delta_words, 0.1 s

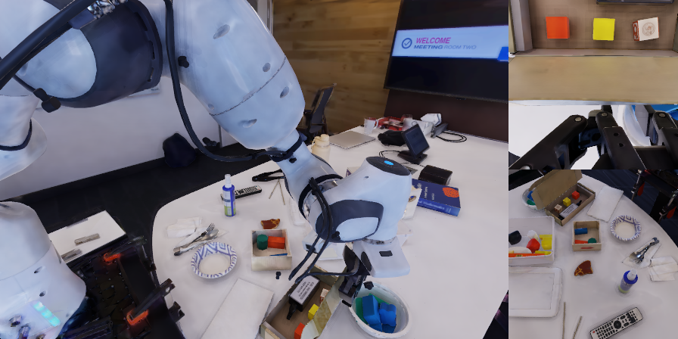R 215 524 375, -1 100 3, 65 -1 76, 29. Camera 670, -1 46 89, 100 1 0

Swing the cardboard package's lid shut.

R left 65 up 4 away 38 tipnear 2 tipright 1 open 1
